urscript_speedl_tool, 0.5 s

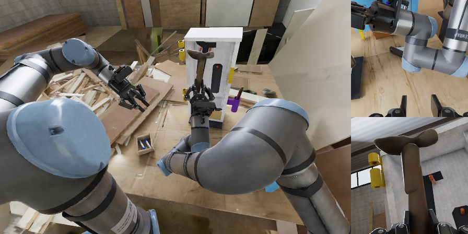R 66 391 559, 7 -45 89, 98 19 2, 28. L -185 432 463, 63 70 -33, -46 0 -89, 35. Camera 734, -8 74 67, 99 10 0

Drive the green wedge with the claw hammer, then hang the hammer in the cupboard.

speedl(in_tool([0.000, 0.001, -0.001, 0.00, 0.00, 0.00]), a=5) # right
rq_move(255) # right
speedl(in_tool([0.000, 0.000, 0.000, 0.00, 0.00, 0.00]), a=5) # left
rq_move(152) # left
